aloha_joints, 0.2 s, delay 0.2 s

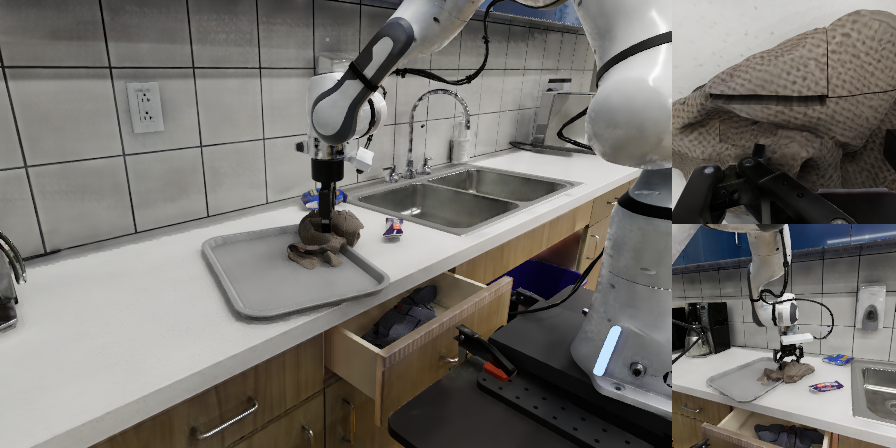R joints -19 36 20 -106 -20 140 -33, 643 -7 47, 1 -2 -100, -68 73 -2, 85. Camera -122 649 397, 71 -63 -32, -67 -75 0
[-0.329, 0.634, 0.344, -1.850, -0.354, 2.439, -0.575, 0.96]

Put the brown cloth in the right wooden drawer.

[-0.316, 0.700, 0.328, -1.817, -0.366, 2.469, -0.563, 0.35]
